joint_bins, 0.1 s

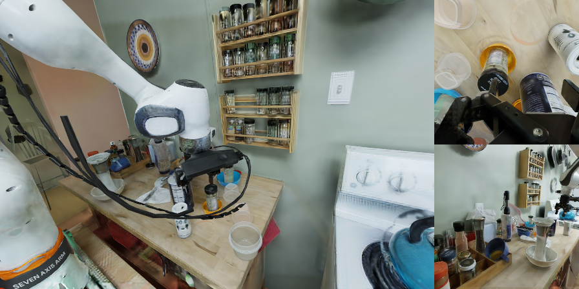R joints -3 -12 -32 -150 12 141 -101, 376 -206 148, 14 18 -97, -84 55 -2, 81. Camera 8 -547 482, 77 53 -35, 54 -84 -9

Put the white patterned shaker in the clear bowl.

123 123 133 123 116 127 133 235
